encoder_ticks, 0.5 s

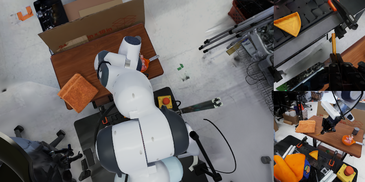R joints -4 13 -4 -136 24 123 5, 399 18 100, -33 38 -86, 54 83 16, 5. Camera 186 -17 1154, 16 -6 -99, -33 -94 0
2007,2191,1998,499,2319,3448,2104,5

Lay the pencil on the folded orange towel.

2123,2245,2102,521,2527,3607,2358,0
